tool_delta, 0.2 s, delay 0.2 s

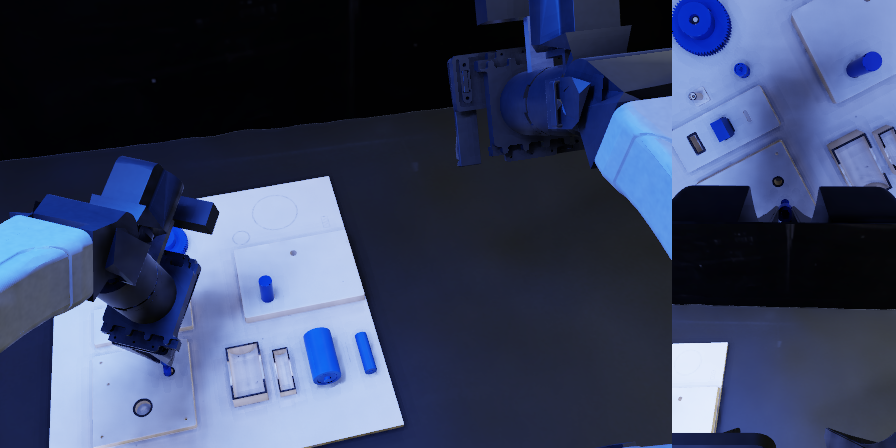R 167 497 496, -15 68 72, 98 1 20, 74. L -189 656 337, 8 96 28, 97 -1 -25, 10. Camera 725, 0 78 62, 100 0 0

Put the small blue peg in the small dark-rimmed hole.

R500500500500500500500 L507494508501508499490
